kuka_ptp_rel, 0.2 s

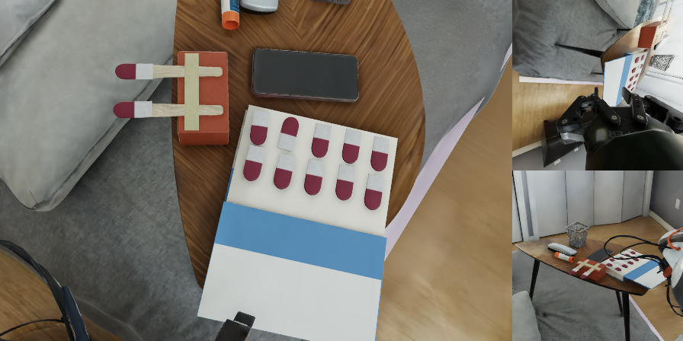R joints -22 -19 -46 -145 38 155 1, 253 -481 50, 61 -23 -76, 76 -11 64, 58. Camera 299 -480 629, 27 0 -96, 10 -99 3

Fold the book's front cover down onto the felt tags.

PTP_REL {A1 0.39, A2 0.38, A3 -0.22, A4 0.18, A5 0.46, A6 0.09, A7 -0.29}
GRIP(57.9)
